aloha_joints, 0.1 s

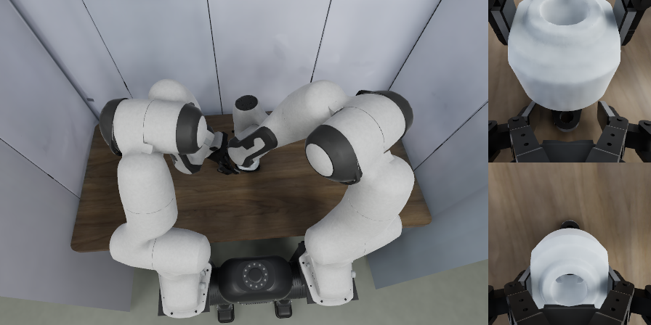R joints 14 7 17 -144 -5 151 90, 394 -5 91, 0 -1 -100, -99 17 0, 67. L joints -13 22 0 -140 -75 133 109, 399 38 26, -13 -69 -71, -98 17 0, 62. Camera -190 35 1110, 48 -2 -88, -7 -100 -2
[-0.228, 0.385, 0.007, -2.439, -1.302, 2.322, 1.911, 0.73, 0.251, 0.130, 0.294, -2.520, -0.093, 2.642, 1.578, 0.79]

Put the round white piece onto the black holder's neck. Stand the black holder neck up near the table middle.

[-0.228, 0.385, 0.007, -2.439, -1.302, 2.322, 1.911, 0.73, 0.250, 0.132, 0.297, -2.520, -0.079, 2.638, 1.577, 0.95]
